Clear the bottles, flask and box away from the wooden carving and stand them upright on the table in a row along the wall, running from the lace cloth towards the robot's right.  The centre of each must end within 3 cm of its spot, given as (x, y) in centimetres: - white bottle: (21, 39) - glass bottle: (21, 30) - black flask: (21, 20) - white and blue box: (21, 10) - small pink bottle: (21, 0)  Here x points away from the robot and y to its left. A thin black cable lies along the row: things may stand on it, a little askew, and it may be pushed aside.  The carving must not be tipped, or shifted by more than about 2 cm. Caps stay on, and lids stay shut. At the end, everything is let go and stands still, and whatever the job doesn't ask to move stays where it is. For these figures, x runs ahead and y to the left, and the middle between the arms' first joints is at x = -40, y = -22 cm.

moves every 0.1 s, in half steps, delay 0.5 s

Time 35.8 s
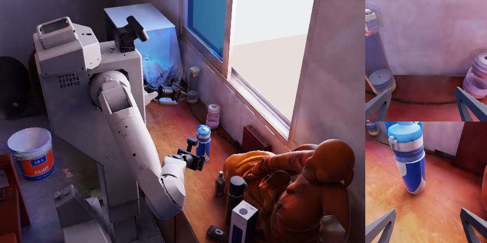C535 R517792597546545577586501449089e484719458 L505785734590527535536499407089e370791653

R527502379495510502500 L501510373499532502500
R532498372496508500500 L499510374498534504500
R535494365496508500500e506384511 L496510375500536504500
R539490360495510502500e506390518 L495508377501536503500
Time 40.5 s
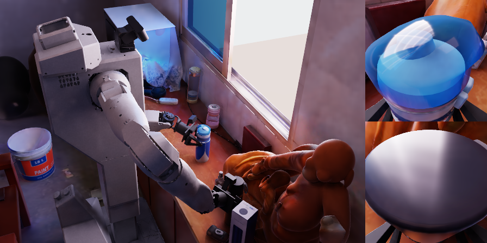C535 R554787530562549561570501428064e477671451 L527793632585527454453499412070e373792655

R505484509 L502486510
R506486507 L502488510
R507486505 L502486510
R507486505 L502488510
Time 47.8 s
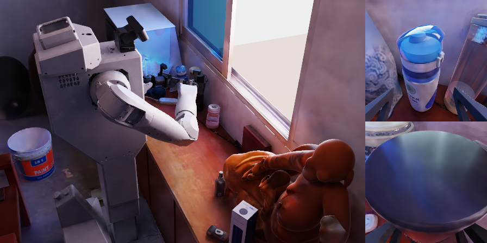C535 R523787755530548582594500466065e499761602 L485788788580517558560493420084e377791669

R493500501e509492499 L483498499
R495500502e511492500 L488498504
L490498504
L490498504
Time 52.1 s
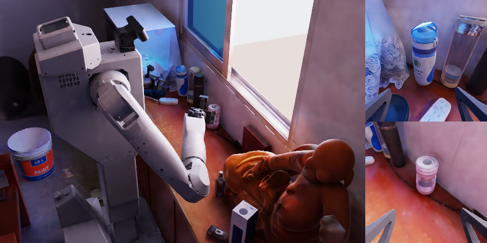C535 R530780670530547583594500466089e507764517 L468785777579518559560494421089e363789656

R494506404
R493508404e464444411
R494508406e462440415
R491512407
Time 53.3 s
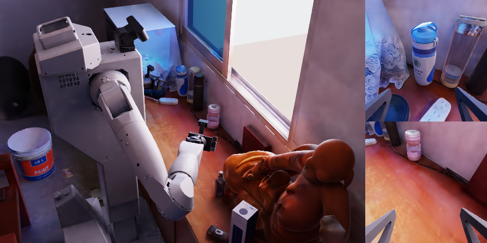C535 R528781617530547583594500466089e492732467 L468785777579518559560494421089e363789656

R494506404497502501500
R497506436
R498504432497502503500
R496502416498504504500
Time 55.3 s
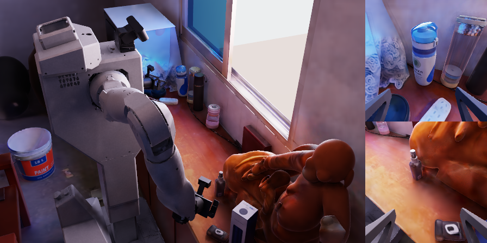C535 R526780516545550574584504447089e475649457 L468785777579518559560494421089e363789656

R543486433496510498500e456516481
R542488446498510499500e459520483
R540488461500508496500
R525490478
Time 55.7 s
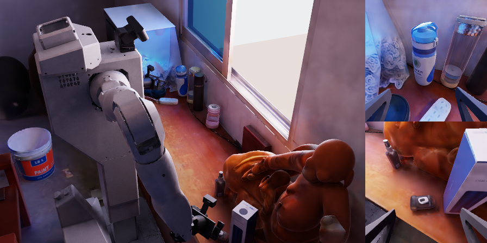C535 R532777489554552566576503435089e466646456 L468785777579518559560494421089e363789656

R503500497
Re489504495
Re488504497
hold
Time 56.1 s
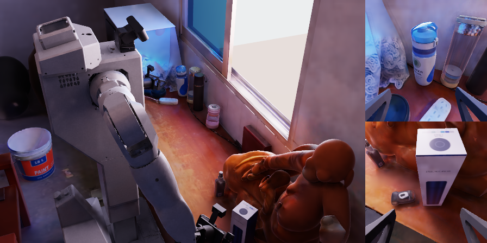C535 R540775476559554560571500430089e461648454 L468785777579518559560494421089e363789656

hold
hold
hold
hold
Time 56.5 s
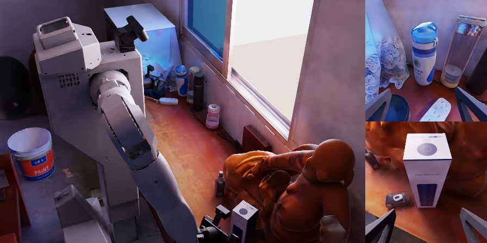C535 R542774474560553560570500429089e459649453 L468785777579518559560494421089e363789656

R503502503
R508502508
R520508524503498497500
R533514535504498495500e502538486
R546520550504496495500e505552483
R560516560507496494500
R557512556507498494500
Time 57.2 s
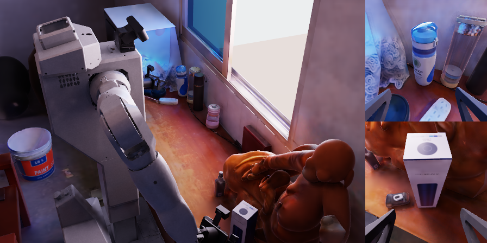C535 R542774475560553560571500429089e459650453 L468785777579518559560494421089e363789656

R548510551
R537504541
R530500532
R520498519
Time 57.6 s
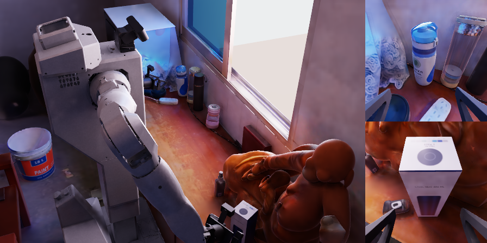C535 R548777482560550563572500431089e460656451 L468785777579518559560494421090e363789656

R510500513
R506500507501500498460
R502500505500500500460
R501500503500500500460
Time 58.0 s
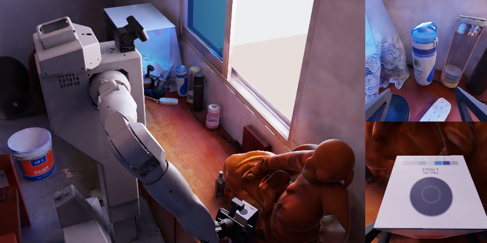C535 R557779491560548564573501431089e464663449 L468785777579518559560494421090e363789656

R500500500500500500460
R500496500500500500460
R498490499500500500460
R497474497
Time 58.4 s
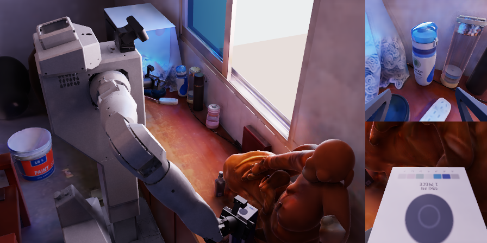C535 R560779493560548564573500432072e464664449 L468785777579518559560494421090e363789656

R495458496
R499446493
R504440491
R505454493
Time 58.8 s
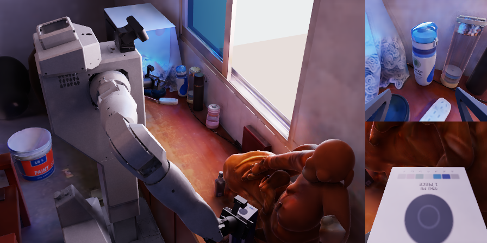C535 R560779493560548564573500432068e464663449 L468785777579518559560494421090e363789656

R503470497
R504482500
R505486504
R506488502
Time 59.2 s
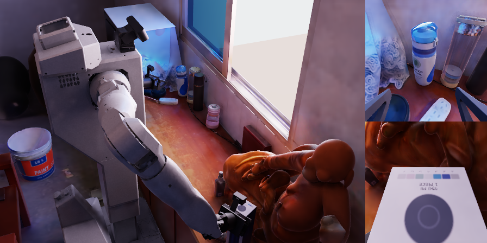C535 R558773492559549564573501432068e462659450 L468785777579518559560494421090e363789656

R506490500
R506488500
R504490500
R503494499
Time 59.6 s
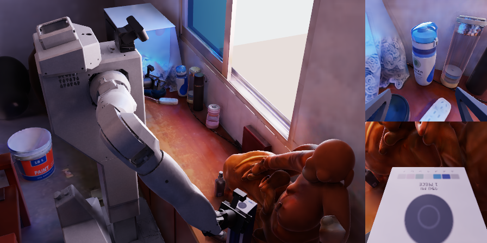C535 R557770492559549564573501432068e459656450 L468785777579518559560494421090e363789656

hold
hold
hold
R497500507500498500504
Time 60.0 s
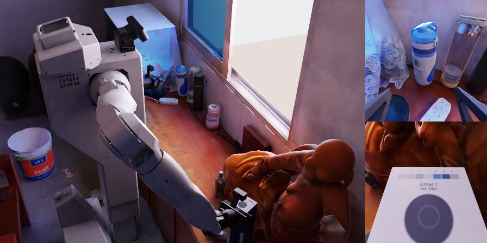C535 R558769492559549564573501432068e459656450 L468785777579518559560494421090e363789656

R494498515
R483496536500494500500
R474496552500490500500
R458496575500486500500
R446496592500484500500
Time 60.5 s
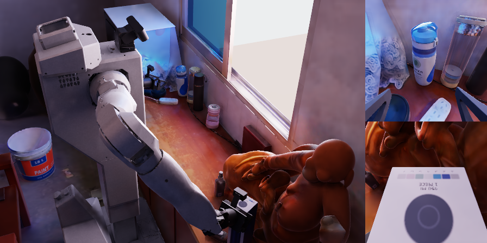C535 R558768492560548564573501432068e459656451 L468785777579518559560494421090e363789656

R436498607499482502500
R432500610499484502500
R430504610499486502500
R428506611499486502500
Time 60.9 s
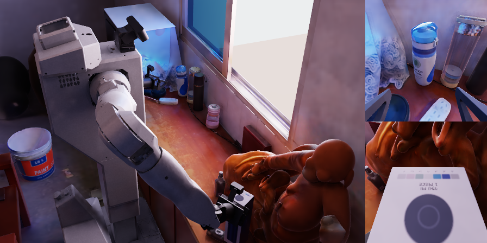C535 R555767500557547567576501435068e459655451 L468785777579518559560494421090e363789656

R429508611499488502500
R429508611502488501500
R430510616501490503500
R431510618501492503500
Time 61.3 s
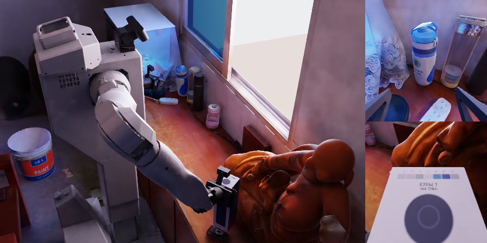C535 R543766521549547573583500444068e459653451 L468785777579518559560494421090e363789656

R437506623502494501500
R439506624503494503500e552566496
R450502620503494503500e557578498
R453504613
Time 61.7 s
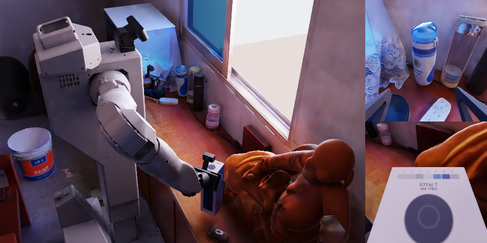C535 R531767542544548576587499450068e461655451 L468785777579518559560494421090e363789656

R462504601
R472498599
R477496592
R485496587
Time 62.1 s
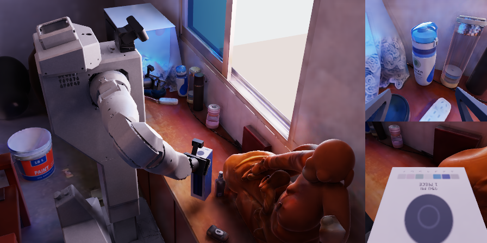C535 R521767565542548577588499452068e469666450 L468785777579518559560494421090e363789656

R488494586503494499500
R491494583503492499500
R494494582504492500500
R499496580503494499500
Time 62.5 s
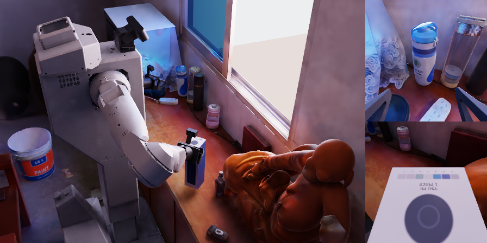C535 R515768583541549577588500453068e478684451 L468785777579518559560494421090e363789656

R501496581503492499500
R499492584503492499500
R502492583503492499500
R501492585503490499500
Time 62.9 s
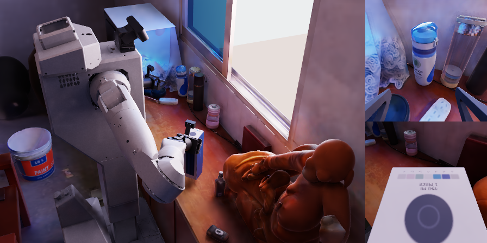C535 R514768599538549578590500456068e486703455 L468785777579518559560494421090e363789656

R503492586503490499500e530594567
R504492588503490499500e526592572
R497496590503490499500
R490504591502490501500
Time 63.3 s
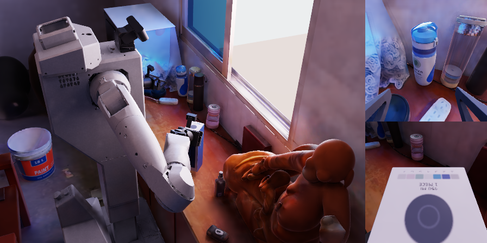C535 R515769613535549580592500460068e493720463 L468785777579518559560494421090e363789656

R496492594503492499500
R500486593503492497500
R496490594503494497500
R494492593503494499500e516564596
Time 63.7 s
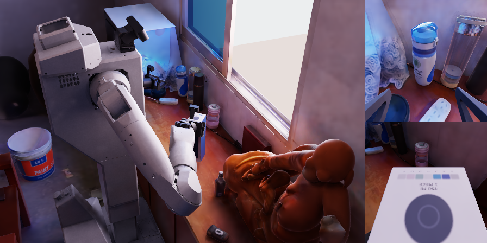C535 R517768628531549582594500465068e500736476 L468785777579518559560494421090e363789656

R492492596501494498500e514562601
R490492598
R487492599
R491488600503496497500
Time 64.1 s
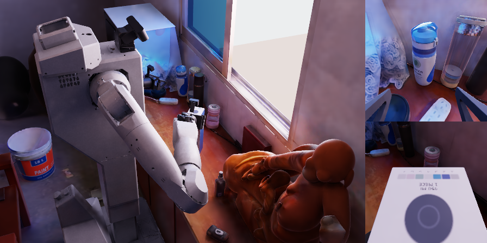C535 R516769645526549583595501470068e506750492 L468785777579518559560494421090e363789656

R492488603
R492488603
R490488606
R487488609503496499500
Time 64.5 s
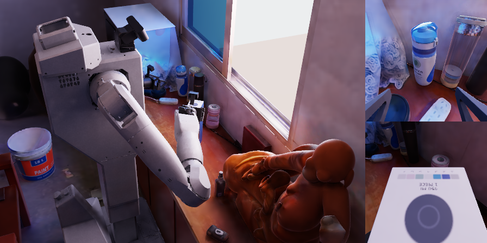C535 R516769663524549584596501473068e509760510 L468785777579518559560494421090e363789656

R490488611e514500612
R495486611e514494612
R503482612
R507482613
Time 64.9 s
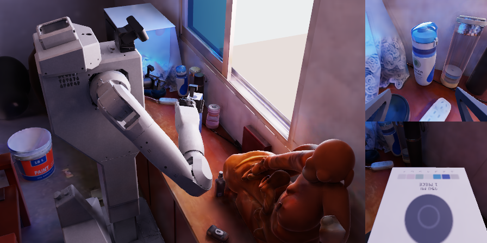C535 R515769682523549584596501474068e511766530 L468785777579518559560494421090e363789656

R514486606
R519488599
R535488582
R545490569
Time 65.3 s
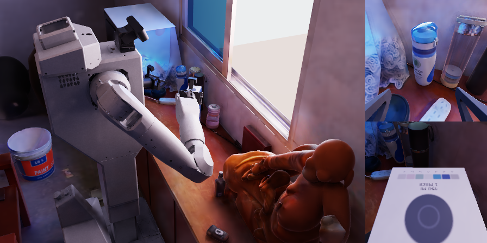C535 R515770702521549584597501475068e513766551 L468785777579518559560494421090e363789656

R546496552
R547506539
R532522527
R521532517
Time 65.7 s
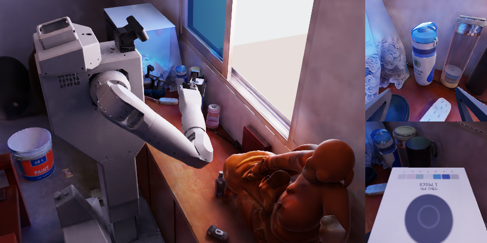C535 R519769721521549585597501475068e514764568 L468785777579518559560494421090e363789656

R504534510
R500532506
R495518507
R491510505
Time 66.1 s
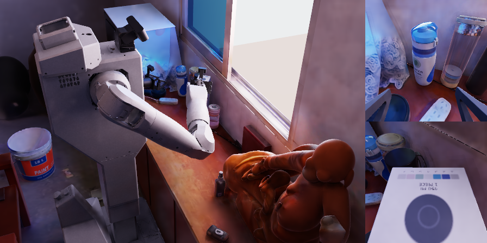C535 R529771730522548585597501474068e516759576 L468785777579518559560494421090e363789656

R490510504
R492506503
R493506501
R492506503
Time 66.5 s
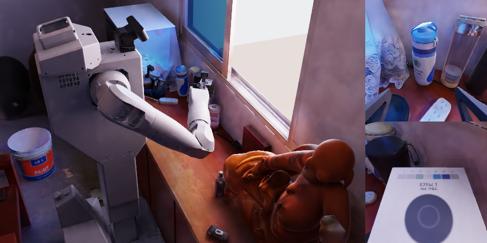C535 R532777732522548585597501474068e516759577 L468785777579518559560494421090e363789656

R493506501
R493504501
R496504500
R496504500
R496504498
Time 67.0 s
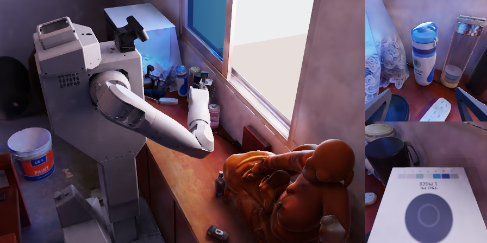C535 R532777732522547585597501474068e516759577 L468785777579518559560494421090e363789656

R498504499
R498504499
hold
hold
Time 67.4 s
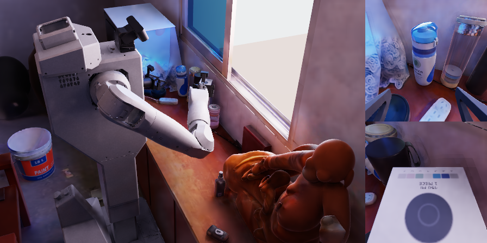C535 R532777732523547585597500474068e515760578 L468785777579518559560494421090e363789656

R498502499498500499522
R498502499498500499522
R500500500500500500515
R504496500
R502496494
R500496489
R493492469
R493494449
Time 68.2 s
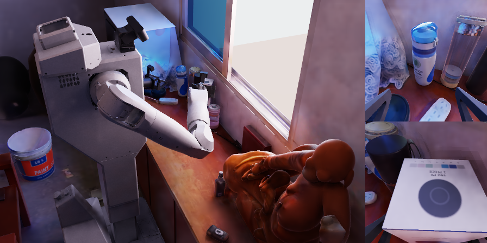C535 R531778732522547585597500475089e515760578 L468785777579518559560494421090e363789656

R489490428
R487488417
R483482411
R485482411
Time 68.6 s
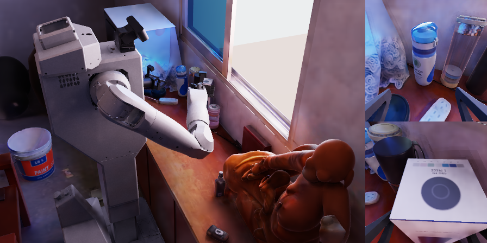C535 R529777732522547586597500476089e515760576 L468785777579518559560494421090e363789656

R489484424e494512430
R490486435
R496496457
R497496475
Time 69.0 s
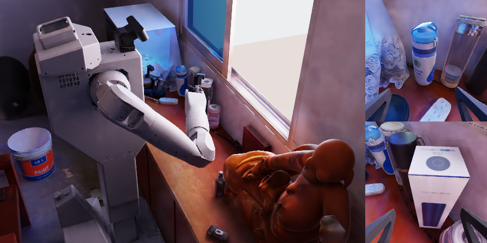C535 R526774718522547586597500476089e516763564 L468785777579518559560494421090e363789656

R500498489
R500498494
R503500499
hold
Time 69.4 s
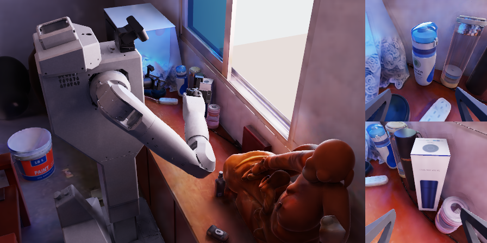C535 R524770704522547586597500475089e516764552 L468785777579518559560494421090e363789656

hold
R503500497
hold
hold
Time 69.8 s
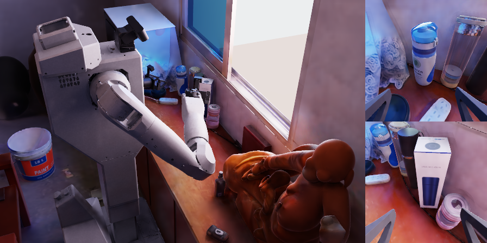C535 R522770703522547586597500476089e515765550 L468785777579518559560494421090e363789656

hold
hold
hold
hold
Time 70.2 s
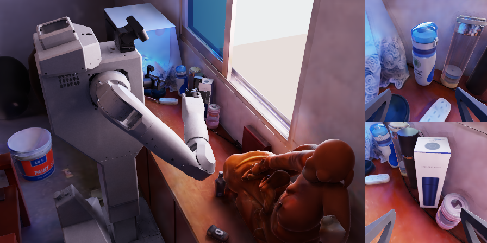C535 R522770703522547586597500475089e515765550 L468785777579518559560494421090e363789656

hold
hold
hold
hold
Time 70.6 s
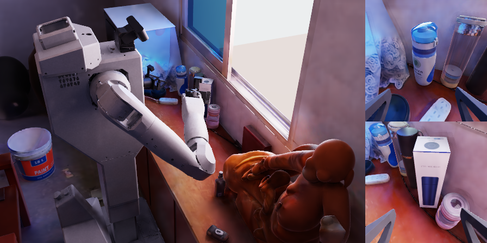C535 R523770702522547586597500475089e515765550 L468785777579518559560494421090e363789656

hold
hold
hold
hold
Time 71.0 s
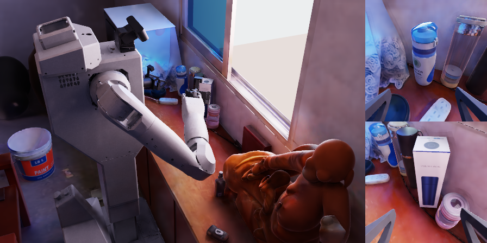C535 R523770702522547586597500475089e515765549 L468785777579518559560494421090e363789656

done
